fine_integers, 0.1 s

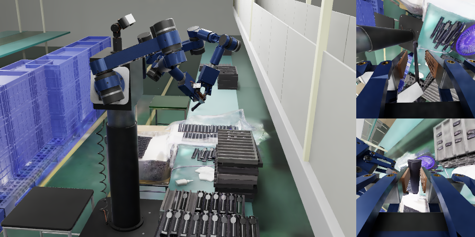R 353 56 364, 50 53 -68, -2 -79 -62, 20. L 332 115 342, -37 -16 -91, 87 29 -40, 35. Camera 430 -1775 928, -10 93 -34, 99 11 0
35320,5617,36396,-24082,2442,-6429,1982,33173,11541,34172,-16803,-23400,5214,3466

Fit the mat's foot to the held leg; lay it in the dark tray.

35114,5618,36261,-24126,2527,-6269,0,33087,11582,33945,-16782,-23394,5240,3576
